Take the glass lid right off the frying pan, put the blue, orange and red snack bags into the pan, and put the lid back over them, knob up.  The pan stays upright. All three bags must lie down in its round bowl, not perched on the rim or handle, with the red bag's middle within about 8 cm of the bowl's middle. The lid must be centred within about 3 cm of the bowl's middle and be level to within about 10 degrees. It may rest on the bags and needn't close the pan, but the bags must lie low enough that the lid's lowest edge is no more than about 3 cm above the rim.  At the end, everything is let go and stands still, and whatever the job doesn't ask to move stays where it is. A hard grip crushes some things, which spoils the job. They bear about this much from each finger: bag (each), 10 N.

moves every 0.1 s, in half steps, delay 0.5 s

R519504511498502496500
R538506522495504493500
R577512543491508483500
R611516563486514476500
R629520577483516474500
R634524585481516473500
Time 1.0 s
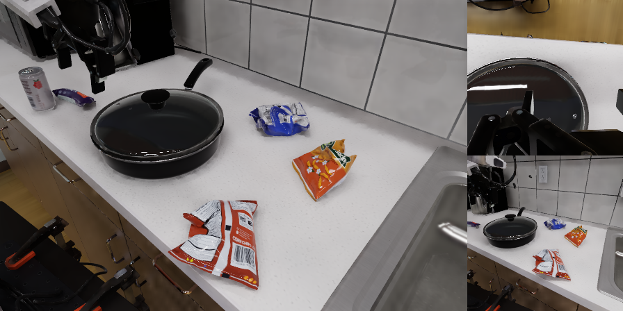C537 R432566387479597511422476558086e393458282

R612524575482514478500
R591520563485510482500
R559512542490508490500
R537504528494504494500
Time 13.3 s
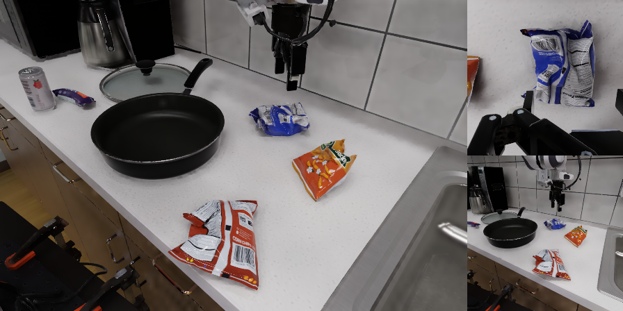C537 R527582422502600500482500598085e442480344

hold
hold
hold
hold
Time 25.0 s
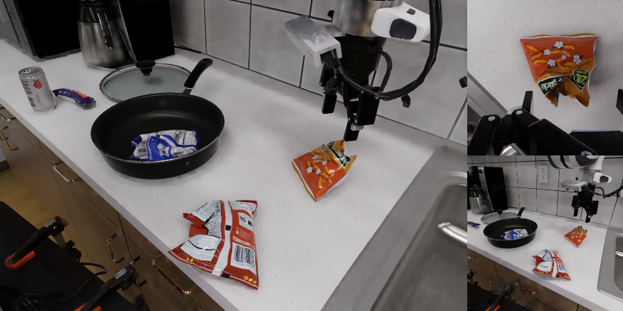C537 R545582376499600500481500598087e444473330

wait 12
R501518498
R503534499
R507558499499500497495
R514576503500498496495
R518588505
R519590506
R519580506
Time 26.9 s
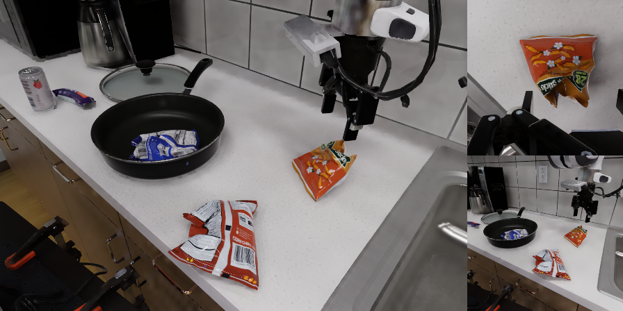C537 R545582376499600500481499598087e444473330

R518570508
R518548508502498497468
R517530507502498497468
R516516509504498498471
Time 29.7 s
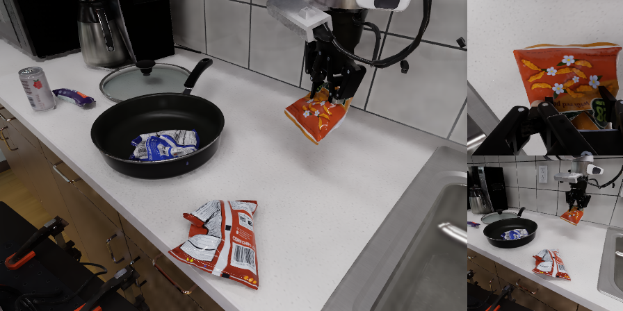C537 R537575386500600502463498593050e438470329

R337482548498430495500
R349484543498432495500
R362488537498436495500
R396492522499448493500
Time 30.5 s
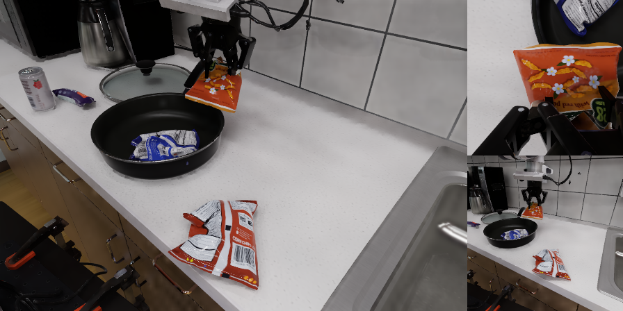C537 R489575412497600501412497547050e422462326

R489506482498496495500
R494498483498496495500
R495494484498498495500
R495492484498498495500
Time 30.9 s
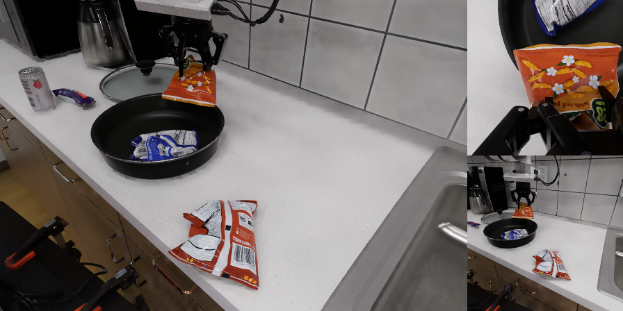C537 R478577417497600501405497530050e419461326

R495492484498498495500
R494492485
R493490487
R496490491
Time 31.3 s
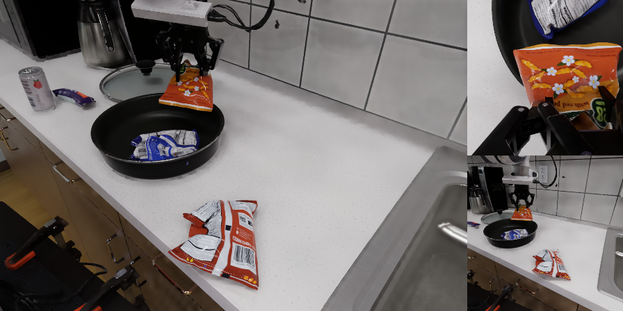C537 R476579417497600501404497528050e419461326

R497492494
R499496497
hold
hold
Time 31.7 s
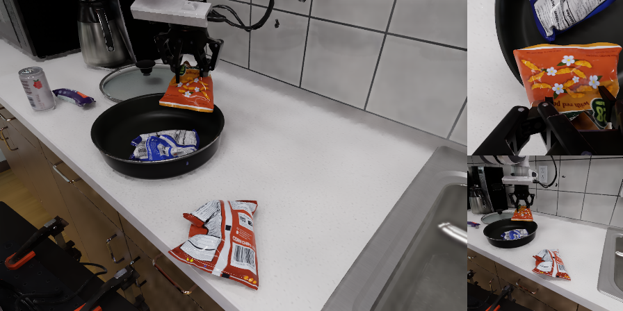C537 R476579416498600500404499527050e419461326

R503504502
R502502504
R502502504
R502502504
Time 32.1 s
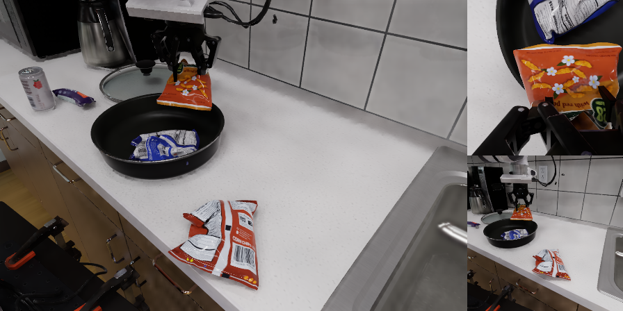C537 R475578415499600500404499527050e418460324

R502502504
R502502504
R502502504
R502502504
R502502504
R502502504
R502502504
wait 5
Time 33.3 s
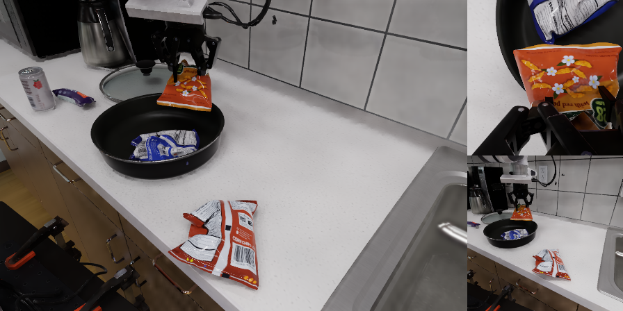C537 R475578415500600500404499528049e418460324

hold
hold
R498518495
R500536491
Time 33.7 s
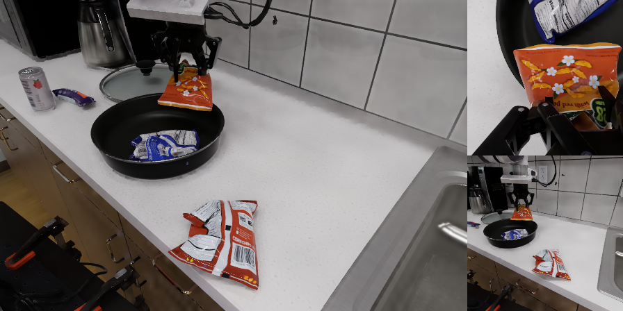C537 R476578415500600500404500528049e418461325

R499568490
R499594490
R497598489
R498590492
R498568492
R498552495
R498528495501498498522
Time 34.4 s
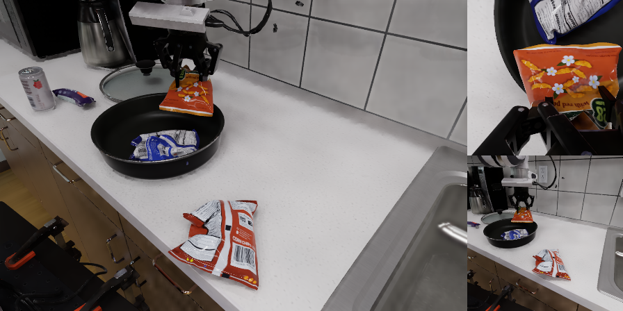C537 R476583415499600500404500528049e419462327

R497514494501498498522
R497502494503498499519
R497498494503498499510
R496498491
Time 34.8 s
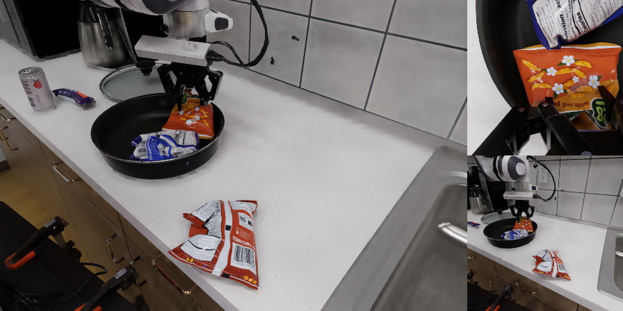C537 R476596415499600499404499528049e423465333

R496500491
R494498490
R496498491
R498494492
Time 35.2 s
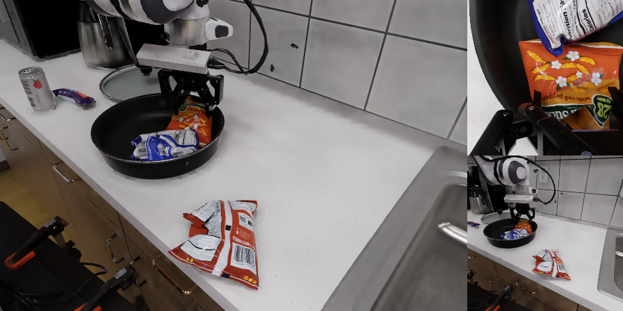C537 R476599415500600499404500528071e424466334

R498494495
R498494496
R498496499
R498476499
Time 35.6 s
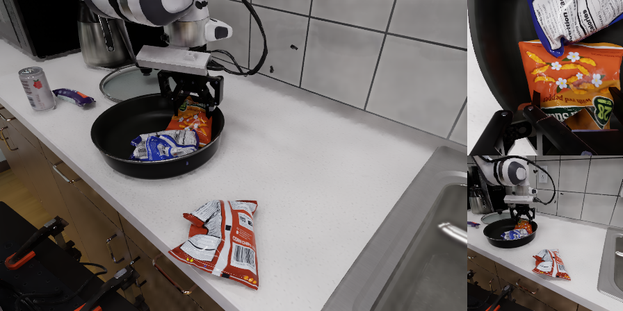C537 R476600415500600500404500528071e424466334

R497454501
R499418493
R498390483
R507396447496498502500
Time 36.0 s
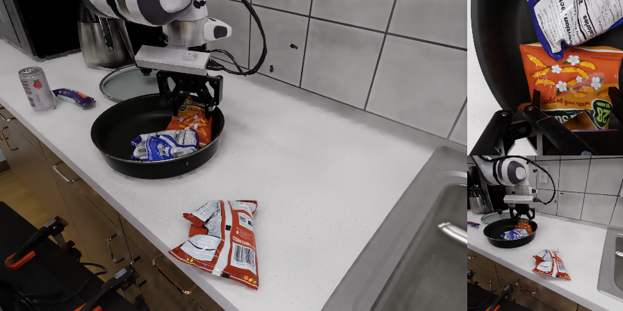C537 R476599414500600500404500527071e423465333

R515414417496494502500
R526450372496490502504
R531480340496488502500
R532496322496486502506
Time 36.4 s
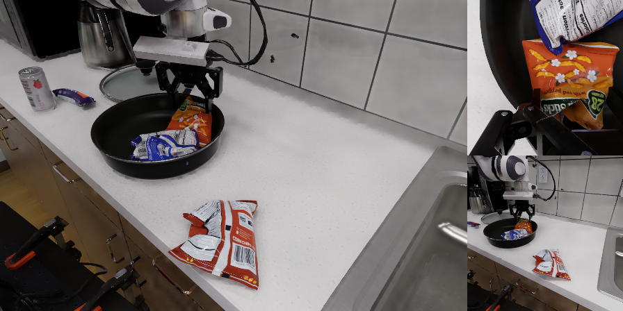C537 R476593414501600501404501527071e421463330

R532500318496486502500
R532498321499484502505
R533496323500484500500
R536496327501484498505
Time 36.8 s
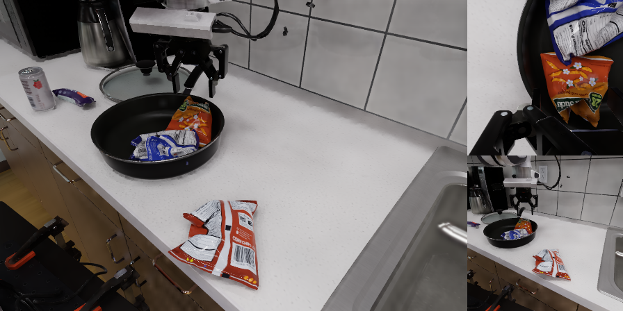C537 R480580403501600501403501523074e416459318

R537496328499484497500
R536494339500484496500
R535494350500484496500
R529494383500488496500
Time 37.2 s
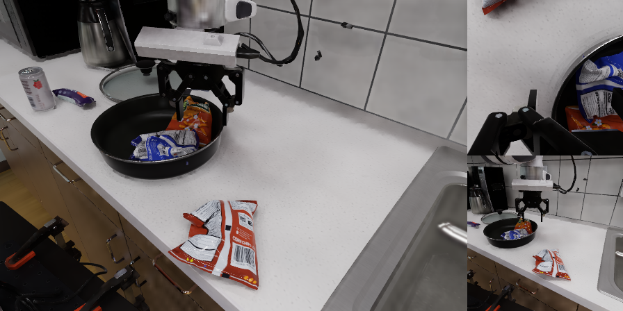C537 R486581375498600500401498517080e411456306

R525494411500490496500
R519494451499494497500
R514494476
R512494491
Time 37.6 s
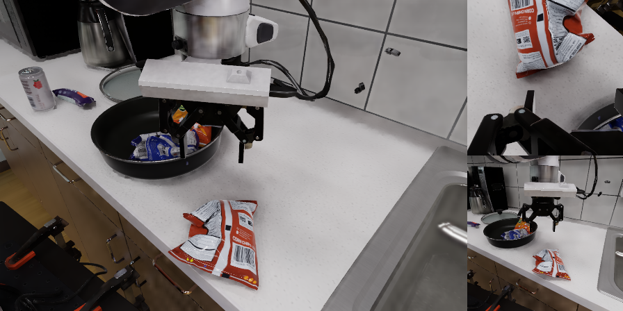C537 R492582349498600500400498509083e406456296

R512494495
R512494495
R512494495
R512494495
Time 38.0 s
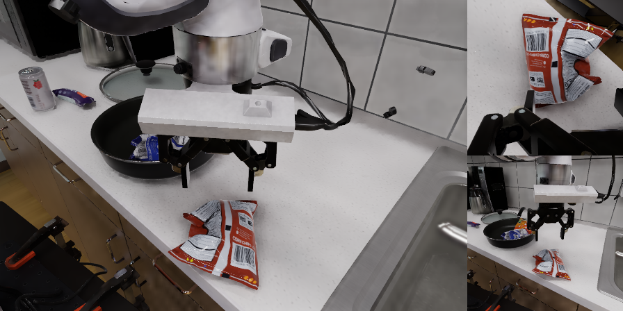C537 R494581335498600501400498504083e402456291

R511494497
R510494499
R507496499
R504498500
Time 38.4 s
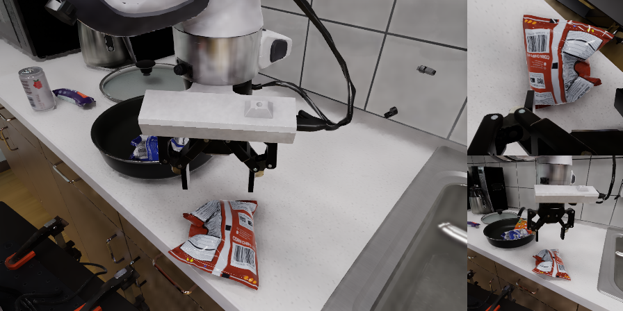C537 R494581335499600501400499504083e402456291

hold
hold
hold
hold
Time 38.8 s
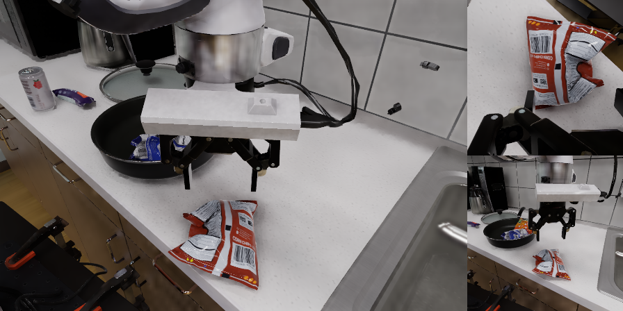C537 R495581335500600500400500503083e402456291

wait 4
R499522497500500500495
R500540496500500500495
R501564494500500500486
R501584494500500500490
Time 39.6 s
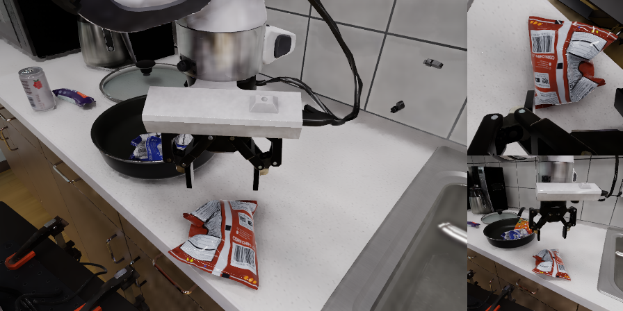C537 R496580335500600500400500504083e402456291

R499592493503500499492
R499592497
R499580502
R500568504
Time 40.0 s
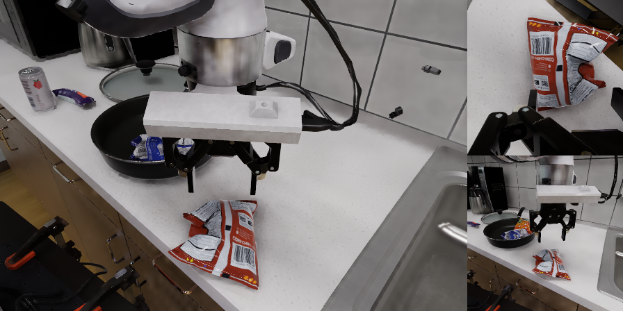C537 R496583334499600499400499504077e404456292

R499544506504498500468
R500524504505498498468
R500510504505498498471
R502502505505498498480
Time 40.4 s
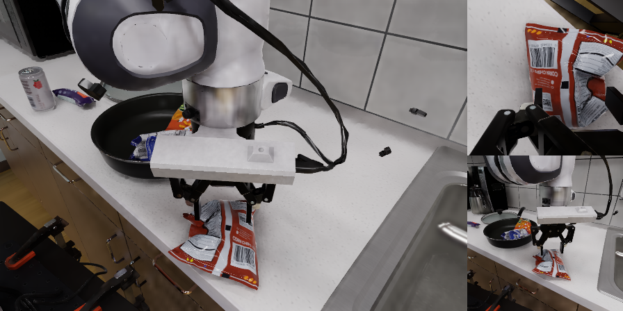C537 R496596333499600498400499505068e412456299

R502500505507498499490
R499500506507498499500
R500500504505498498500
hold
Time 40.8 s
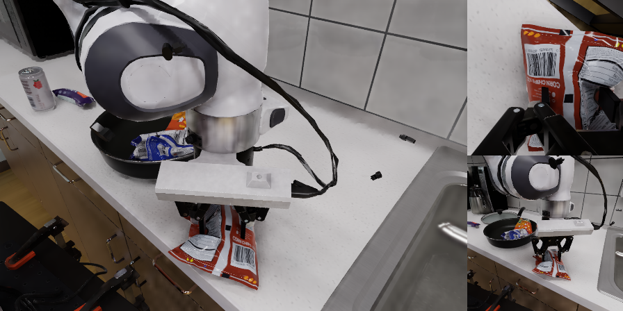C537 R495602333499600497400499505051e417457303

R496502502
R495502502
R496500500
R496500500
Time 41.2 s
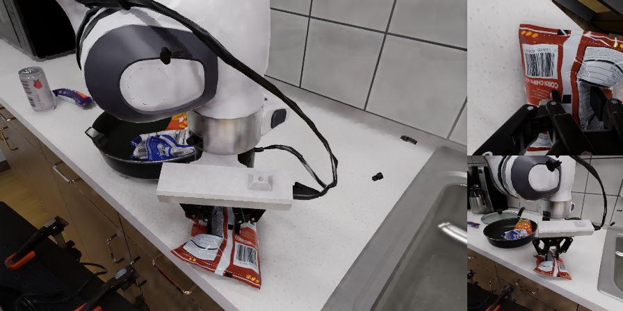C537 R496602333499600499400499505036e417457303

R496476500
R496452500
R493406501
R493364501
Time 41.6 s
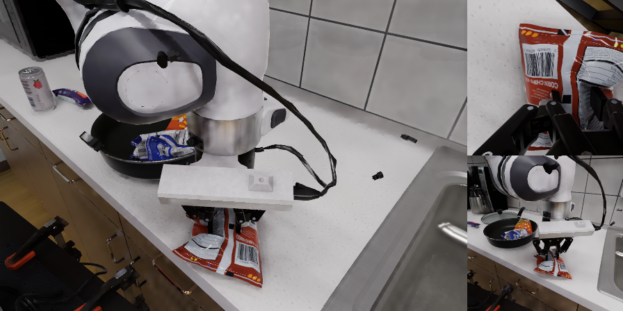C537 R496602333499600500400500504036e417457303

R485354519
R475362536497506498500
R453404575495510497500
R435442606494514499500
R423474631492516498500
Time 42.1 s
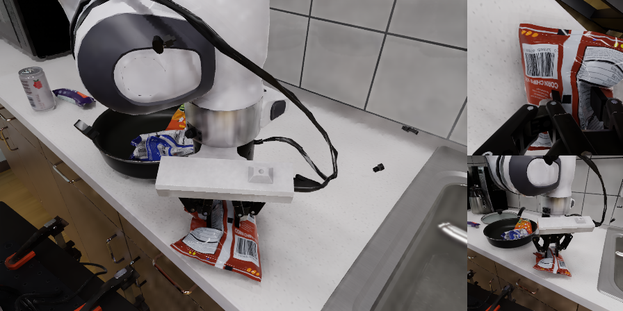C537 R495597334499600501400499503036e413456299

R416490645493518501500
R413498650495518502500
R419500652495518502500
R427500657495518502500
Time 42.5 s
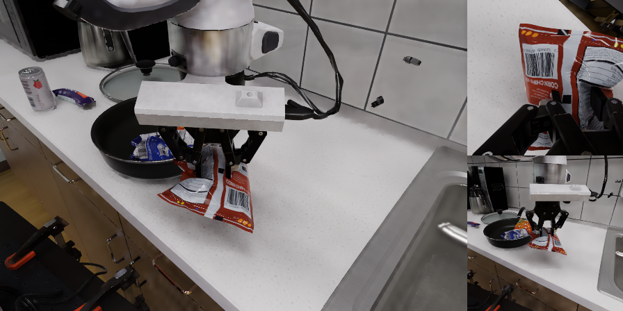C537 R491580343499600503400499504036e402456291

R433500662496520500500
R435502668496520500500
R436504670496520500500
R439506665495518502500
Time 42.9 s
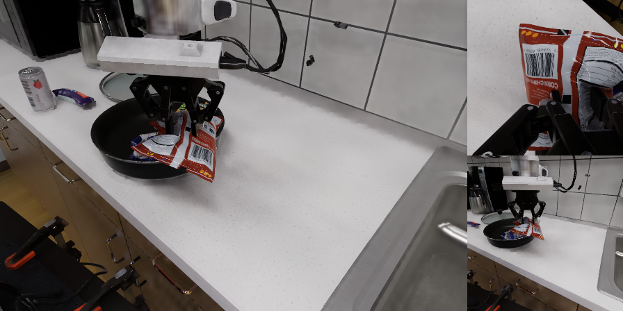C537 R477578365500600503400499509036e400456293

R442508660495518502500
R456508631495516502500
R469508604495514502500
R486506566495510502500
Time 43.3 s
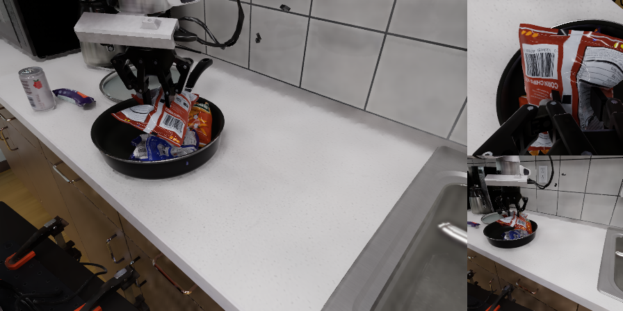C537 R463577388500600502401499516036e403456301

R500502537495508502500
R506498517493508501500
R506496510494508499500
R503496506494506499500
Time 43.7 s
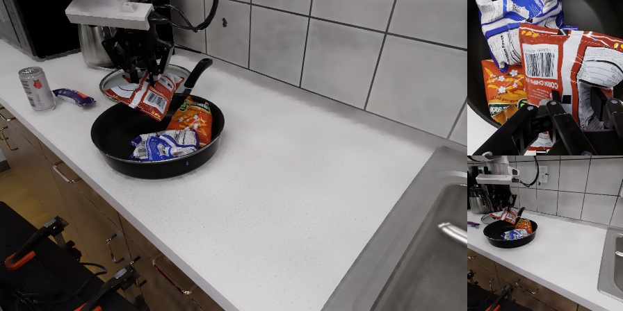C537 R453578409500600503402499521036e407456312

R504496505494506499500
R504498505494504499500
R505500503
R506502501
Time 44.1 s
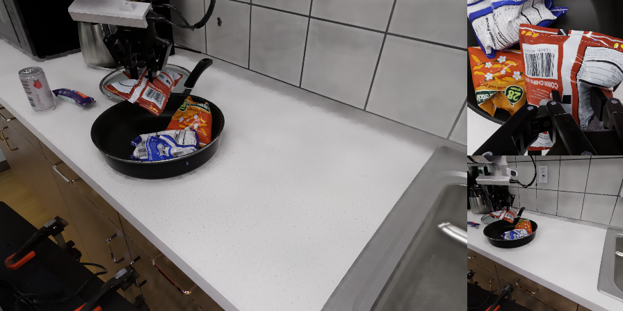C537 R452579415499600503403499523036e409457317

R505502498
R504500498
hold
hold
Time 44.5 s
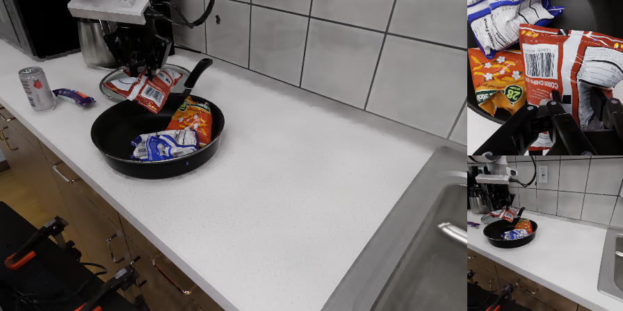C537 R451578416499600501403499525036e410458318

hold
hold
R499518497
R500536496
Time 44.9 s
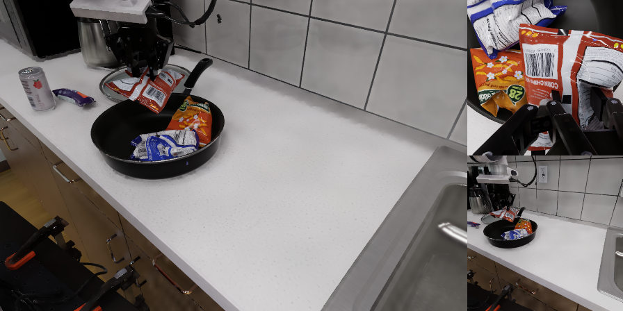C537 R452578416500600500403500526036e410458319

R500570496
R502598497
R501602498
R500596500
R502576501
R502558504
R503536502505500498522
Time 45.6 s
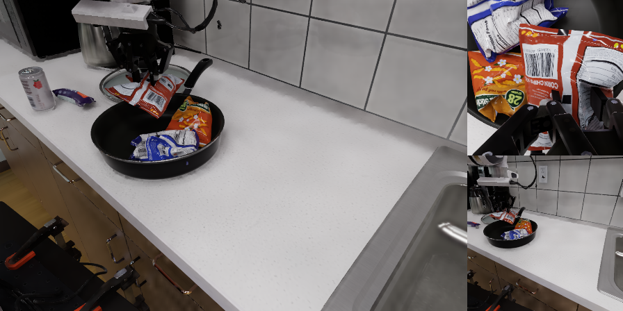C537 R452583415499600499403500525036e411459321

R503520502505500498522
R503510499505500498520
R503506499505500498510
R503506499
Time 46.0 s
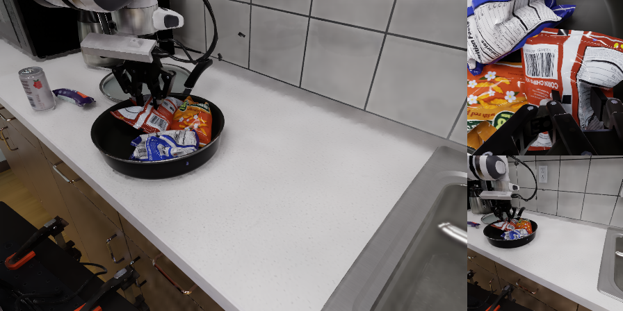C537 R452596415499600498403499525036e415461328

R501506498
R500506496
R500504496
hold
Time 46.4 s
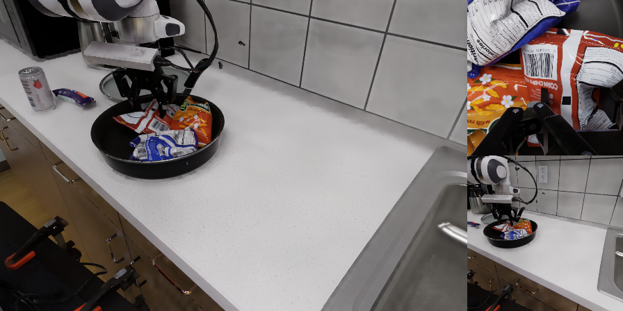C537 R452599415499600498403499525058e416462330

hold
R501496498
R500496500
R498472499
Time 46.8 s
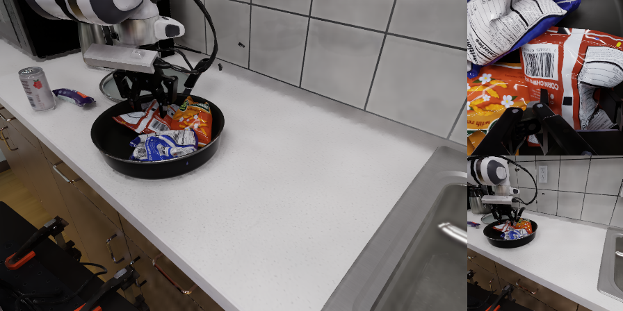C537 R452599415499600500403500525058e416462330

R498448499
R495410504
R492380507
R482388540496500502505
R470408573496500502505
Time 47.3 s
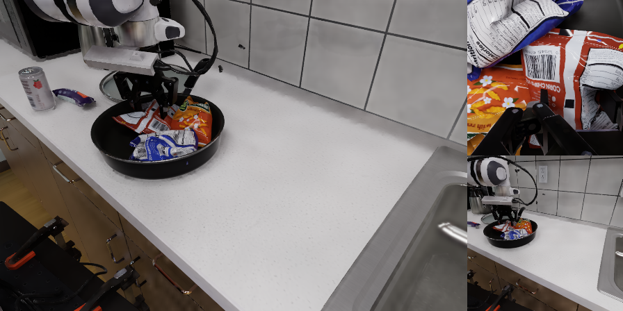C537 R452600415500600500403500526058e416462329

R455448620496500502509
R448482652495502504505
R446506676494502506510
R453522689493504505506
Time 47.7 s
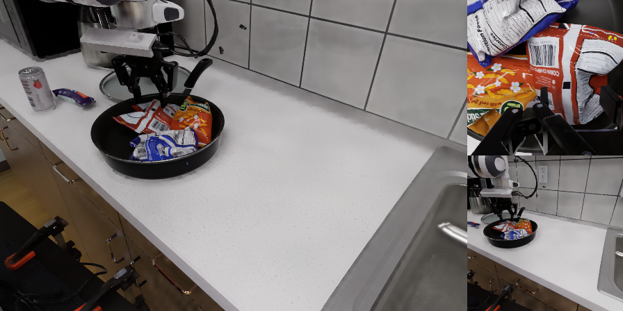C537 R453589416501600502403500525058e414460325

R460526696492504502510
R464526698490504501505
R466524690491504500509
R468522682491504500505
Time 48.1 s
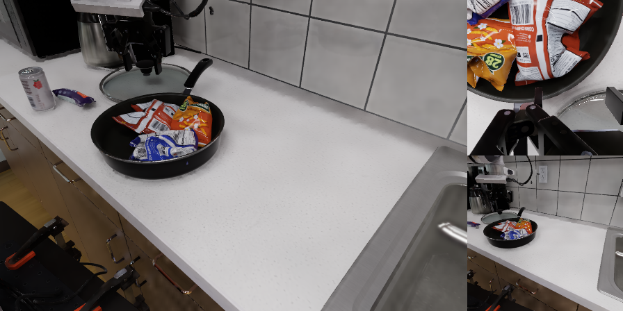C537 R447578431501600504403500524068e412461327

R477520650494506499506
R485520620494506499500
R495518578494506499500
R502514545494504499500
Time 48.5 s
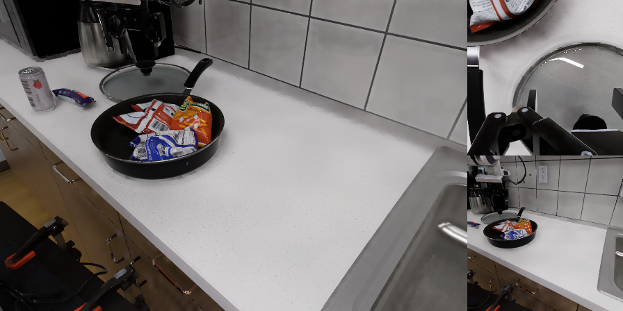C537 R439578457499600504403498523080e417470345

R505510524492504498500
R504506514493504496500
R502506508495504497500
R501508507495504497500
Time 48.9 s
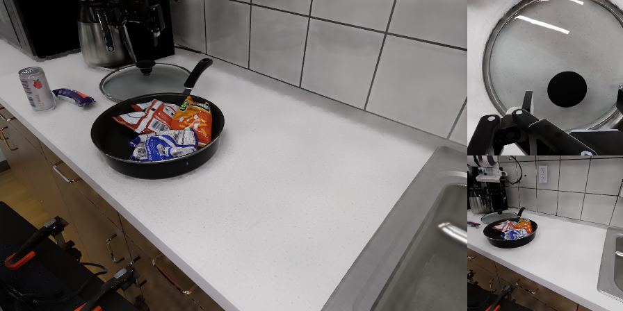C537 R435580477498600503403498523087e418482359

R499508506497504498500
R499506506
R500502504
hold
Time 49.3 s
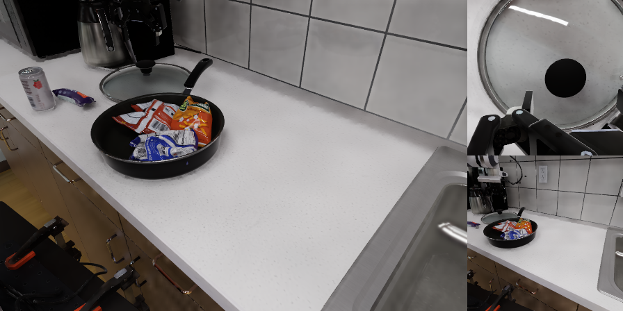C537 R435580480498600502403498524087e419487363

hold
hold
hold
hold
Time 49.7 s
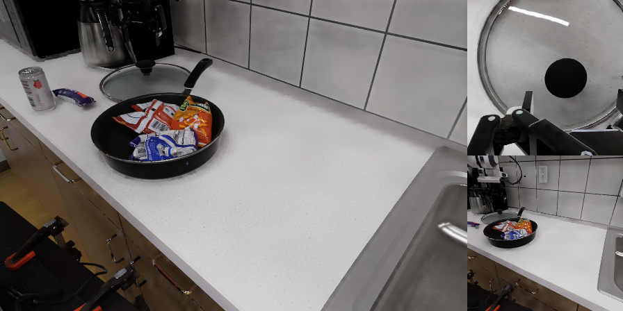C537 R435582481499600500403499525087e418489364

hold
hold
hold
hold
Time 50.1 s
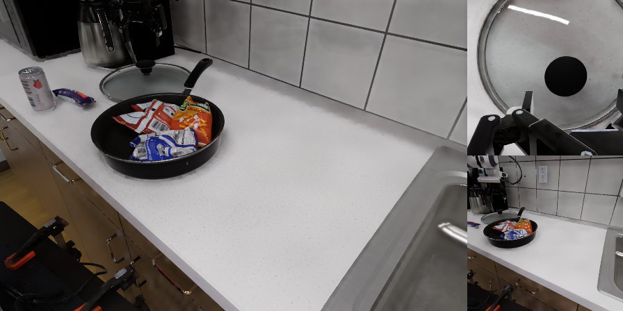C537 R435581481499600501403499526087e418489365

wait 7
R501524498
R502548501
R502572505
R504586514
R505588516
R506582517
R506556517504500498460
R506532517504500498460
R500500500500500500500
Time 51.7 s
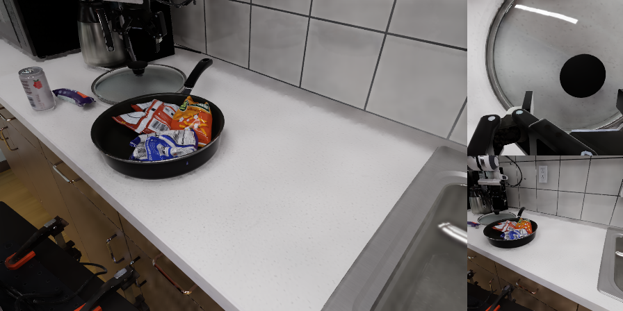C537 R435587480499600499403499526087e419490365

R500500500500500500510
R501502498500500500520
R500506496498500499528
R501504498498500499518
